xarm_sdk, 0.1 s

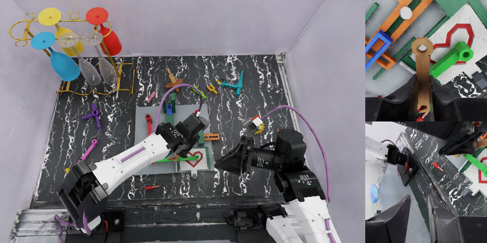R 177 -129 233, 26 93 -27, 52 -37 -77, 25. L 254 -20 79, 20 -25 -95, -67 -74 5, 14. Camera 73 -3 839, 37 -2 -93, -2 -100 1
right.set_servo_cartesian([177.2, -128.9, 233.5, -109.4, -35.4, -4.3])
right.set_gripper_position(229)
left.set_servo_cartesian([254.2, -20.2, 79.4, 176.9, -18.4, -40.9])
left.set_gripper_position(129)

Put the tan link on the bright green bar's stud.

right.set_servo_cartesian([177.3, -128.5, 233.0, -109.4, -35.1, -4.2])
right.set_gripper_position(223)
left.set_servo_cartesian([259.2, -14.8, 73.9, 180.1, -16.5, -42.4])
left.set_gripper_position(0)
